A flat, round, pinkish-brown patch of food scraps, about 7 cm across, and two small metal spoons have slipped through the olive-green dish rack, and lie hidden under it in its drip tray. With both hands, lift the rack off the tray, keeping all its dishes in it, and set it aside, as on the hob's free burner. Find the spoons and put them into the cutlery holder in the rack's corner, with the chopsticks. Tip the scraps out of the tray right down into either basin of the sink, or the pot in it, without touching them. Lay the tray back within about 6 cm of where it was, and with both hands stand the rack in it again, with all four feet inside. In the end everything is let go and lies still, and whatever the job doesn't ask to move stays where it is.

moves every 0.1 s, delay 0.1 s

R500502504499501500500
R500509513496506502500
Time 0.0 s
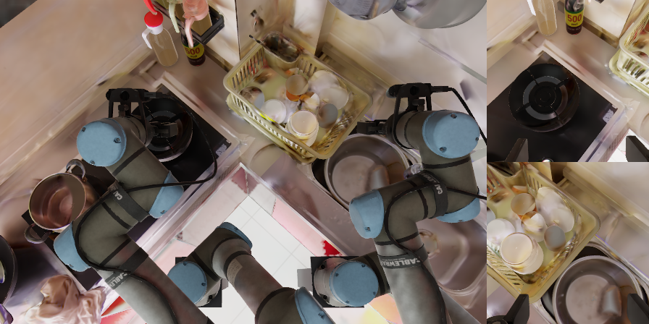C572 R578703339501588547600498502087 L434697338498587549600503499088

R500520527492512504500
R502532541488518506500
R505544550485522507500
R509556555483526507500
R513566556482528507500
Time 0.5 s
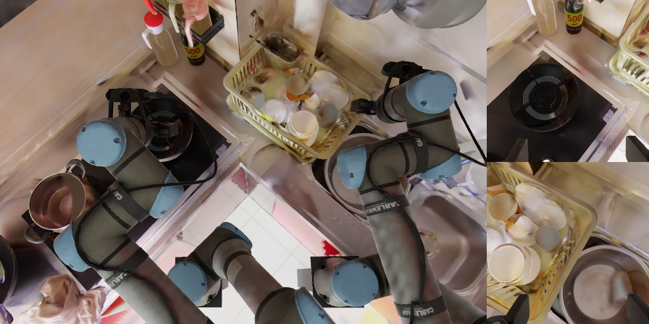C572 R580719356503596528597504474087 L434697338498587549600503499088

R517572553482528507500
R520573546483527506500
R520568536486524505500
R518556526489519503500
R512537515493512502500
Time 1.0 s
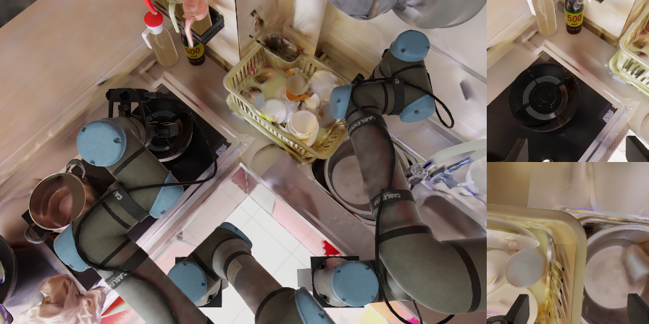C572 R588751376501600501577500437087 L434697338498587549600503499088

R506516507497505501500
R501504502
hold
hold
hold
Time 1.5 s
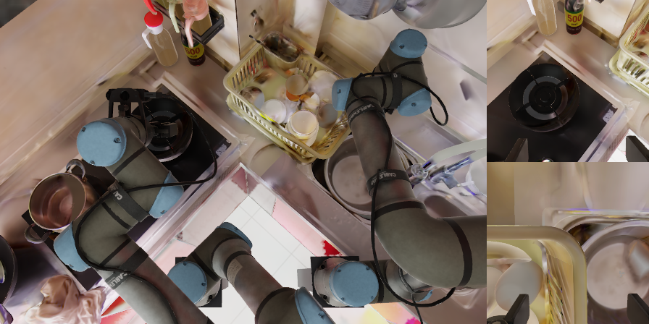C572 R589754377500600500576500435087 L434698338498587549600503498088

L500501504500501500500
L499503515500504500500
L498507533499508500500
L500512552498513500500
L505520568498516500500
L514530580498519500500
L525542589498520500500
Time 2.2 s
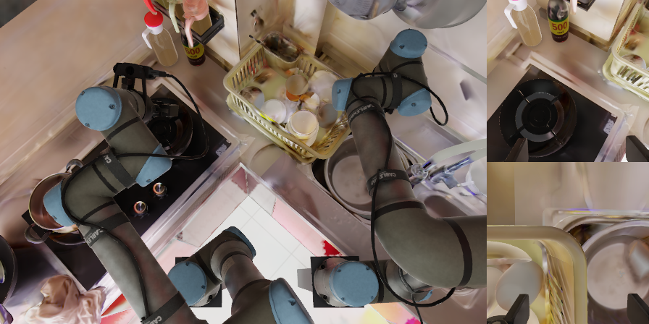C572 R589754377500600500576500435087 L437706365509588546597502476088

L538554593497522500500
L550564591497522500500
L560572585497522500500
L567575574498521500500
L569574561498519500500
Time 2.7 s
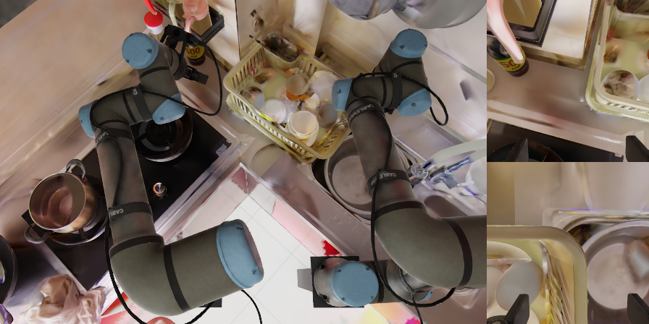C572 R589754377500600500576500435087 L458733400522590537585501448088

L564567546498516500500
L552553532499511501500
L533534519500507501500
L515515509500503500500
L503503503
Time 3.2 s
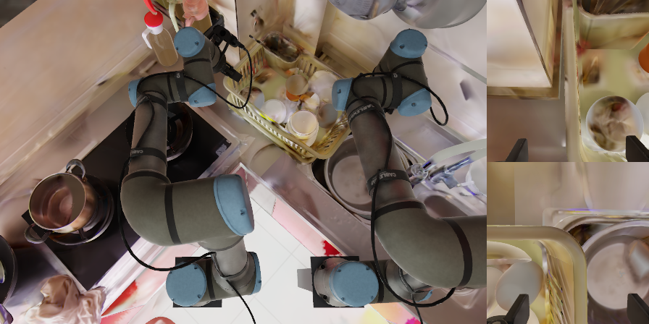C572 R589754377500600500576500435087 L479755414527591532575500434088

hold
hold
hold
hold
R500506500500500500461 L502505503500500500461
R501511501500500500461 L503511505500500500461
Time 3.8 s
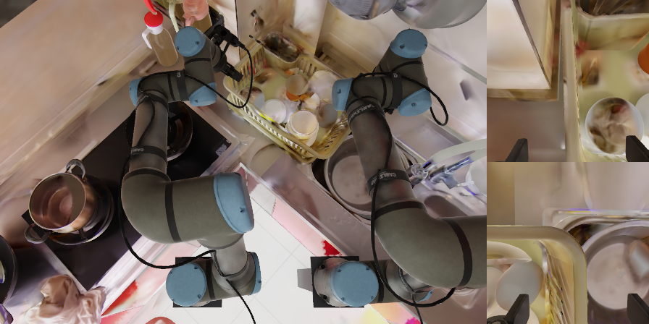C572 R589754377500600500576500435086 L479755414528591532575500434087

R501511501500500500463 L503511505500500500462
R501512500499500500480 L503511504500500500479
R500513500 L504512503500500500494
R500513500 L504512504
R500511500 L503511503
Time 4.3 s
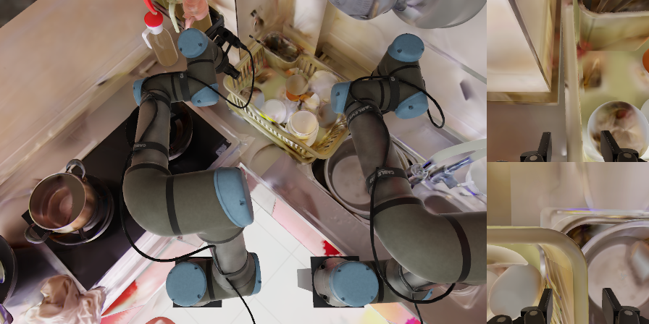C572 R590759377500600500576500435049 L480760416528591532575500434049

R500510500 L503511503
R500511500 L503511504
R500508501 L502509502
R500508500 L502508502
R500508500 L502507502
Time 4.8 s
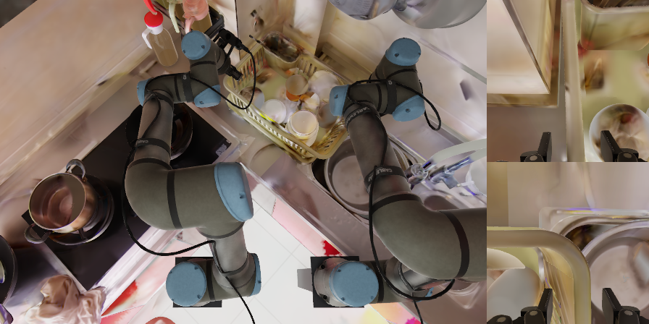C572 R590763377500600500576500435049 L482764418528591532575500434049

R500509500 L502508502
R500506500 L501505501
R501506500 L501505501
R501506500 L502506501
R500505500 L502506501
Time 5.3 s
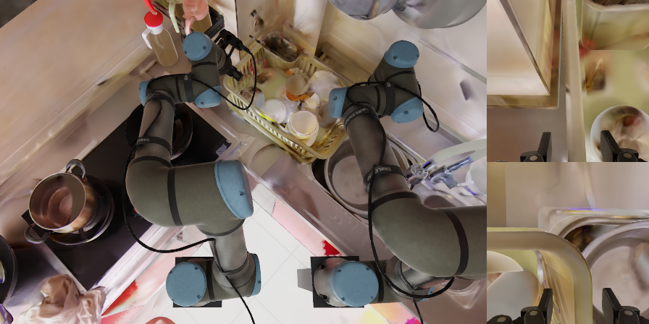C572 R590766377500600500576500435049 L482765418528591532575500434049

R500502500500500500460 L501503500500500501460
R500501500500500500460 L500502500500500501460
R500501500500500500460 L500501500500500500460
R500501500500500500471 L500501500500500500470
R500501499500500500476 L500501499500500500482
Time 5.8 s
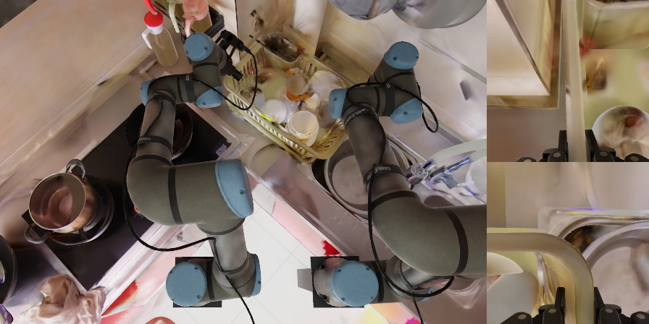C572 R590766377500600500576500435025 L482766418528591532575500434018

R500501499500500500476 L500501499500500500482
R500501499500500500476 L500501499500500500482
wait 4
R500498499 L500499499
R500496499 L500496499
R500493499 L500493499
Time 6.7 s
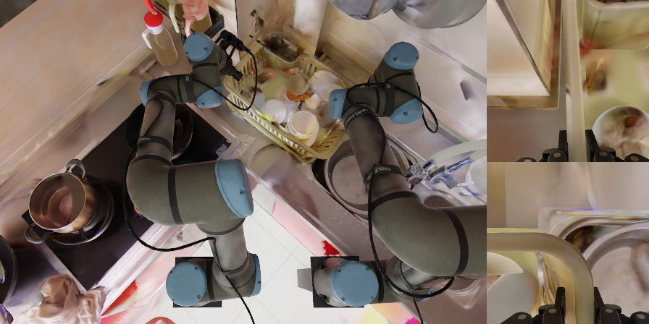C572 R590766377500600500576500435025 L482766418528591532575500434018

R500491501 L500490500
R500488502 L500487501
R500488502 L500487502
R500491502 L500490501
R500495502 L500493501
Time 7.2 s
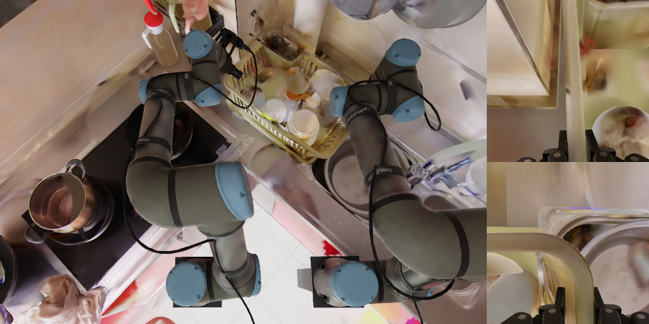C572 R590763377500600499576500435025 L482763418528591531575500434018

R500497501 L500495501
R500498501 L500496501
R500498501 L500496501
R500498501 L500496501
L500497501
L500498501
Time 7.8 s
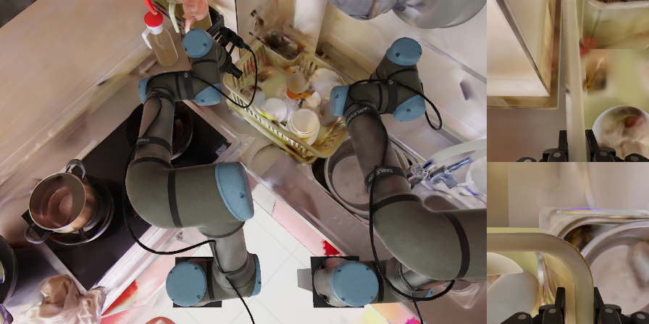C572 R590762377500600500576500435025 L482762418528591532575500434018

hold
R501491499 L501490499
R502483498 L502482498
R503476496 L503475497
R502476495 L502476496
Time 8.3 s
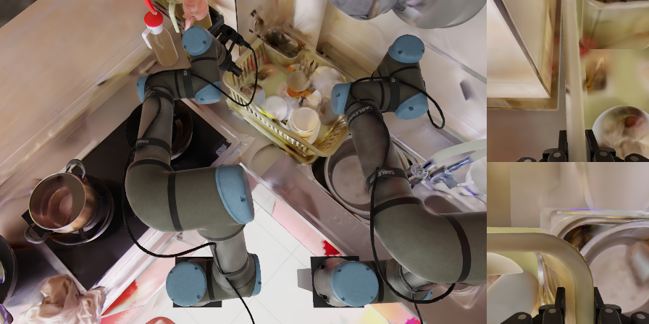C572 R590757377500600500576500435025 L483757418528591532575500434018

R497475491 L497475491
R491475487 L491474486
R484476481 L484475481
R481478478 L481479478
R480479476 L480481477
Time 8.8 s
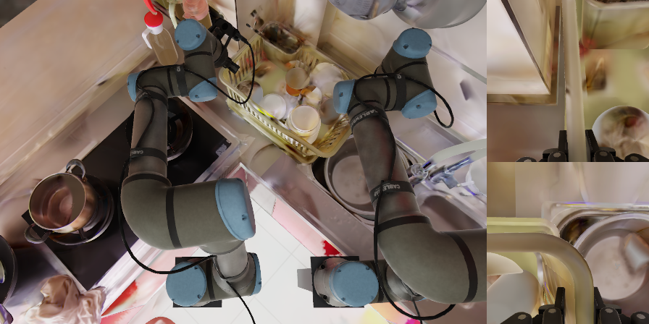C572 R586746370500600500576500435025 L479745412528591532575500434018

R480479477 L480481477
R479480477 L480480477
R479480477 L479480477
R479480477 L479481476
R479480477 L480481476
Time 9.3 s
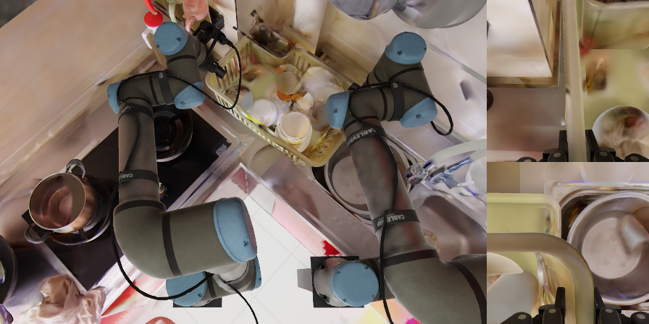C572 R577736360500600500576500435025 L469736402528591532575500434018

R483487482 L483488480
R487493487 L487494484
R490498491499499500490 L489499487499499500490
R490498491 L489499487
R490499491 L489499487
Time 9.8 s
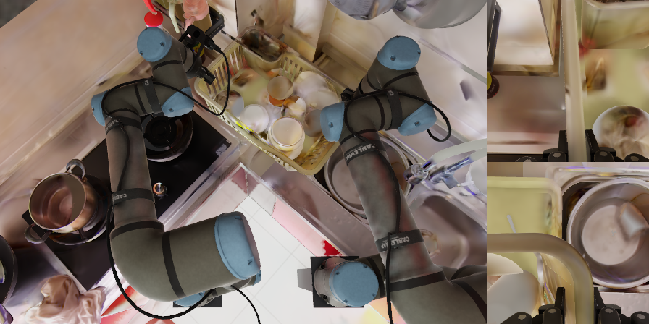C572 R571731355500600500576500435025 L463731395527591532576500435018

R490499490500499500490 L489499487500499500490
R493499494 L493500491
R493501495500498500490 L493502491499498500490
R492502496 L491503491
R489502494 L488503488499498500490
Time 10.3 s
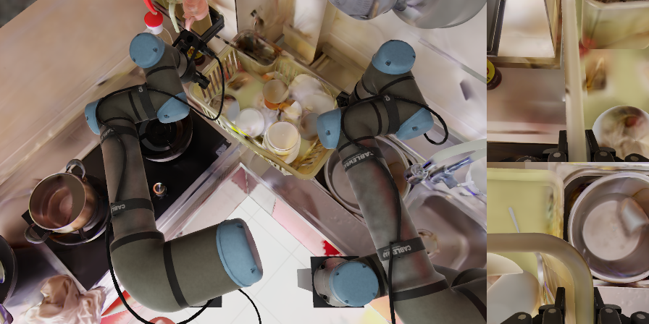C572 R567731352500600500577500437025 L459731390527591532577500436018

R489502494500498500490 L488503488
R490502494 L488503487500498499490
R489503494 L488503487
R489502494499498500490 L488503488500498500490
R491502495 L491503490
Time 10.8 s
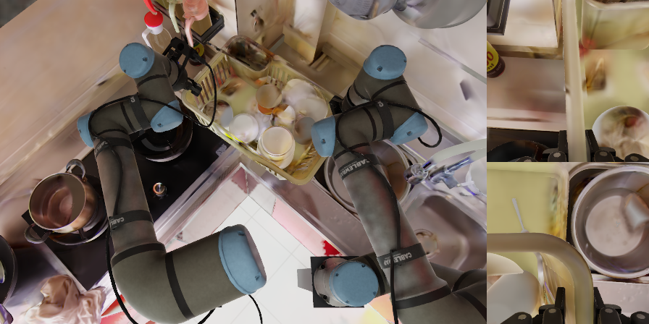C572 R562731349500600500579500439025 L453731384526591533579500438019

R491502496 L490503491499498500490
R488502496500499500490 L488503492
R486503496 L486504491
R487503497500498500490 L486504490500499500490
R487503498 L486503490
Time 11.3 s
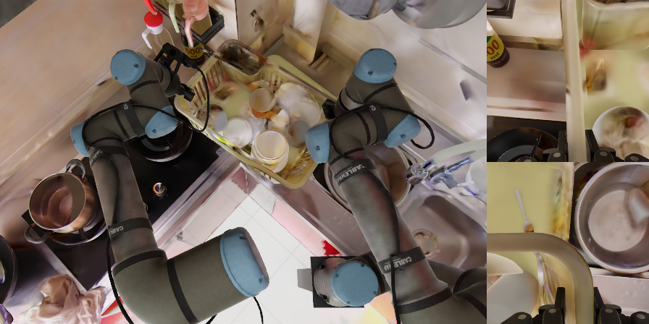C572 R558732348500600500580500440025 L448732381525591534580500439019

R487502497500498500490 L486503490500498500490
R487502497 L486504491
R490502497500498500490 L490504493
R489503498 L489504494499499499490
R488503498 L488503493499498499490
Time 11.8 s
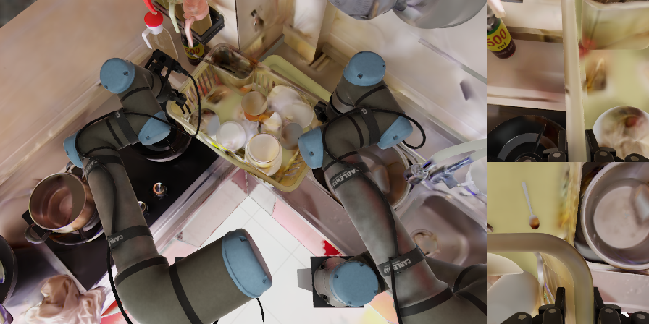C572 R553732347500600500581500442025 L442732378525591534581501441019

R486503499500498500490 L485504492
R486503498 L486504492500498500490
R486503498 L486504492
R486503498499499500490 L485503492
R485503499499498500490 L485503492500499500490
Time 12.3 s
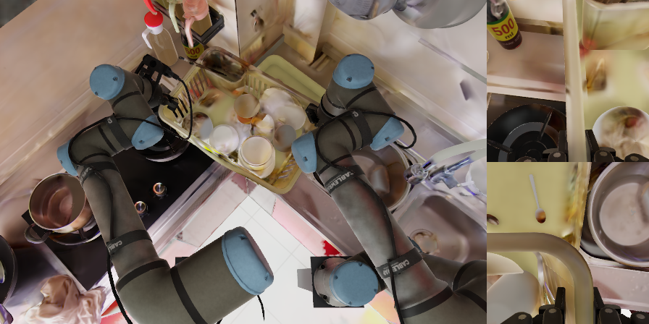C572 R546733346500600500583500444025 L435733374524591535582500443019

R489503499 L489504494
R489502499 L489504495499498500490
R488502499500499500490 L488503495
R485503500 L485503493499498499490
R485503500500498500490 L485503493
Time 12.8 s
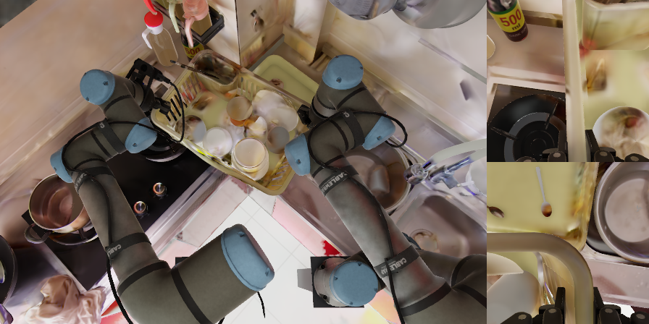C572 R542734346500600500584500445024 L429734372523591535583500445019

R485503500 L485503494500498499490
R485503499 L485504494
R485503500500498500490 L485504494500498500490
R490502500 L490503495
R489502501 L490503496
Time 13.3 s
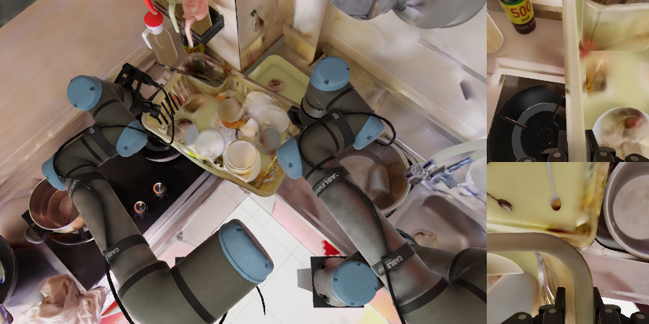C572 R535735346500600500585500447024 L423734370522591536585500447019

R487503501 L488503497
R483503502500499500490 L484504496500498500490
R484503502 L484504496
R484502503500498500490 L484504496
R484502502 L484504496499499499490
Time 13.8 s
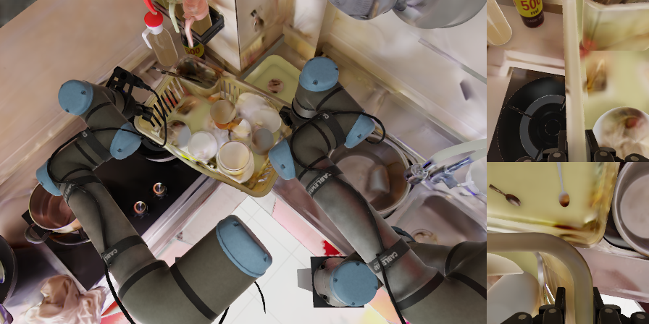C572 R530735346500600500586500448025 L416735368521591537586501448019

R483502503500498500490 L484504497
R483502503 L484503498499498499490
R483503504500498500490 L483503499
R483502505 L484503499
R483503505 L484504500500499500490
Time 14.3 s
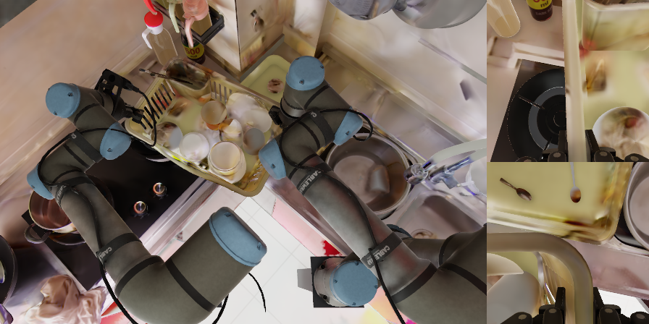C572 R523736348500600500587500451024 L409736367521591536587500450018

R483502505500499500490 L484504500
R483503504500498500490 L483504500500498500490
R483502504 L484503499
R484502505 L484503500
R484502506500499500490 L485503502500499499490
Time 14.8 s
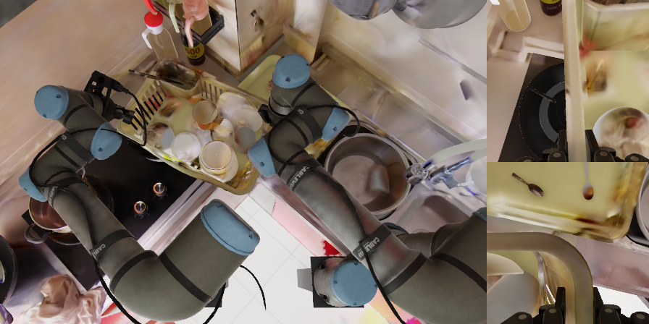C572 R516737350500600500588500452024 L402736367520591537588501452019

R483503507 L484503502
R483503506500498500490 L484503502
R483502506 L484503502500499500490
R484502506 L485504502
R484502506 L484504502500498500490
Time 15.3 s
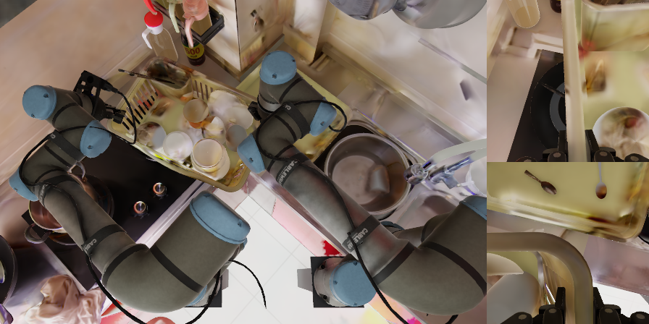C572 R509737353500600500589500454024 L395737368520591538588500453019

R488502504499499500490 L489503502
R488502505 L490503502
R488502506 L489502503
R484503507500499500490 L485503504
R484503507 L485503504499499499490
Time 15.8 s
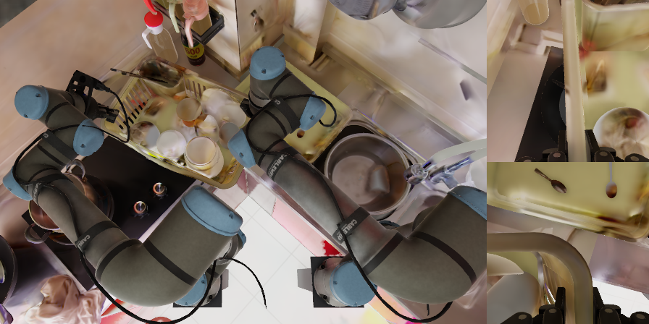C572 R504738356500600500589500455024 L389738369519591538589501454019

R484503507 L485504504
R484502508500499500490 L485503504499498499490
R484502508 L485504503
R488502506 L489503502
R488502505500498500490 L489503503
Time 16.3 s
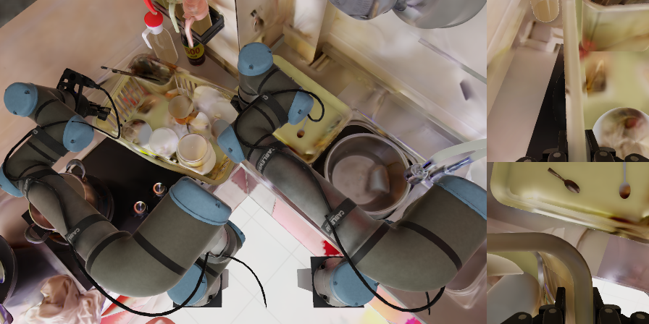C572 R497739359500600500590500456024 L382738371519591538590500456018

R487502506 L488503503500499500490
R484502508 L485504504
R484503508 L485504504
R484503508 L485503505
R484503507500499500490 L485503504500499500490
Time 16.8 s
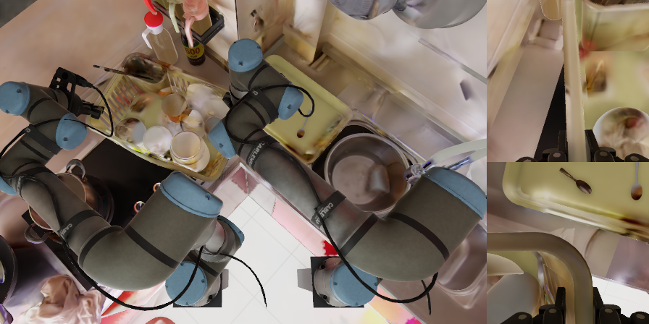C572 R491739362500600500590500457024 L376739373518591538590500457019

R484503507 L485504504
R488502505 L489503503
R487502506500499500490 L488503504500499499490
R487502506 L488503504
R484503508499498500490 L485504504
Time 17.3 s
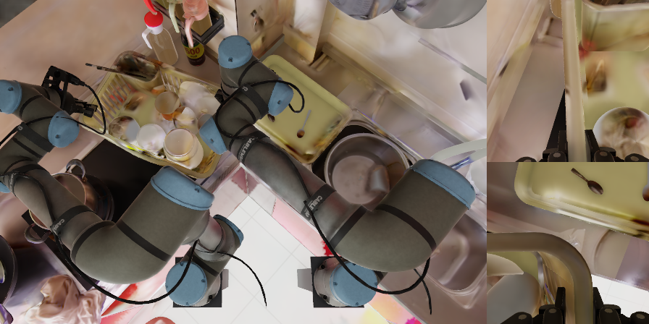C572 R486740365500600500591500458024 L371739374518591539591500458019

R485503507 L486504504499499500490
R485503507 L485504504
R484503506 L485504504499498500490
R484503507500499500490 L485503504
R488502505 L489503503
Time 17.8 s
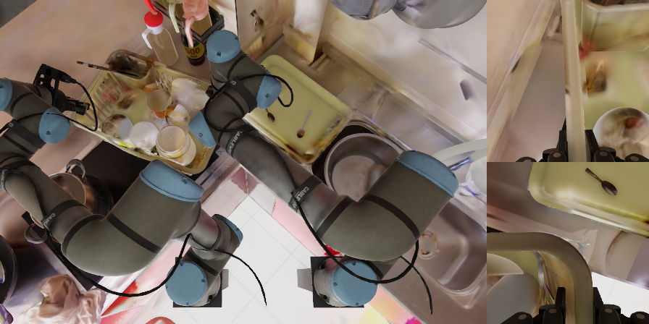C572 R479740369500600500591500459024 L364740376517591538591500460019

R488503505 L489504503
R487504506500499499490 L488506503
R484506507 L485507504500499499490
R485506507500498500490 L486507504
R485506507 L486506504
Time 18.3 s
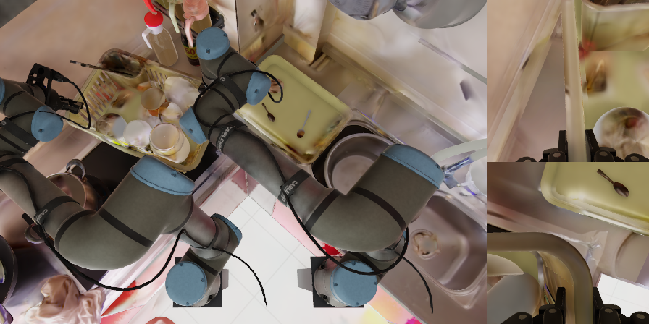C572 R473742372500600500592500461024 L358742378517591539592500460019

R485506507 L486506504
R486505506 L487506504500499500490
R491509504 L492510502
R494511502 L495512501
R497514500 L498515500
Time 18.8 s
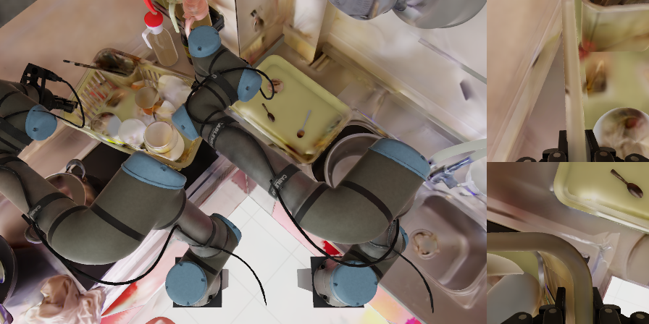C572 R469745375500600500592500462024 L354744379516591539592501461019

R497513500 L498514500
R497512500 L499513500
R497511500 L498512500
R498508499 L499510500
R499507499 L500509500
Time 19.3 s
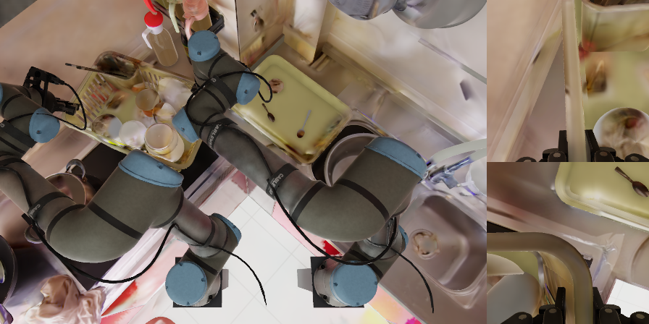C572 R468749375500600500592500462024 L353748380516591539592501461019

R499507499 L500509499
R500509499 L501510499
R499509499 L500510499
R499508499 L501509500
R499507500 L500508500
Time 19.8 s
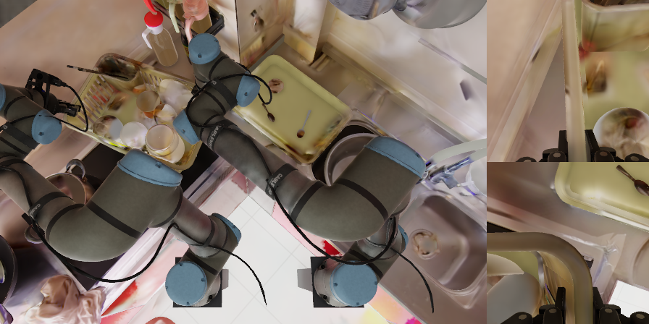C572 R468751375500600500592500462024 L353750380516591539592501461019

R500506499 L501508499
R500506499 L501507499
R500506499 L501507499
R499505500 L500506500
R499505499 L500507500
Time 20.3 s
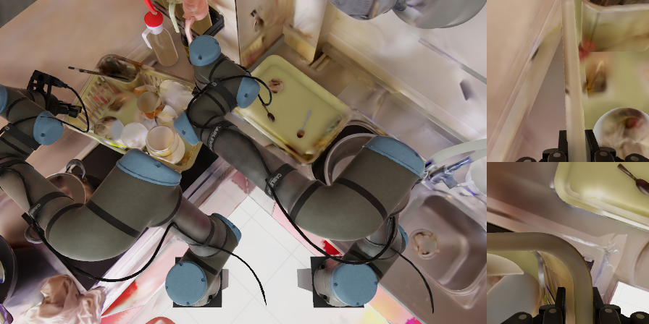C572 R468753375500600500592500462024 L353752379516591539592501461019

R500505499 L501507500
R500505499 L501507499
R500505499 L501506499
R500505499 L501506500
R500505499 L501506500
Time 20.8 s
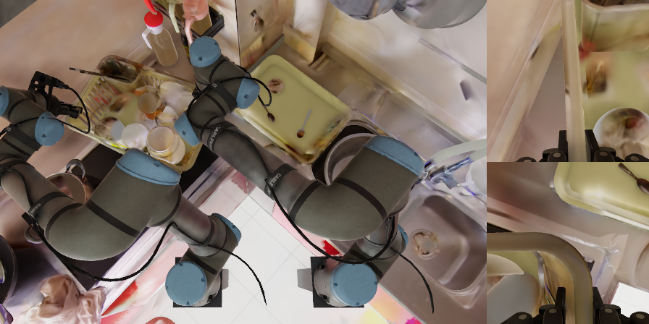C572 R468754375500600500592500462024 L353753379516591539592501461019

R500505499 L501507500
R499505500 L500506499
R499505500 L500507499
R499505500 L500506499
R500503499 L501505500
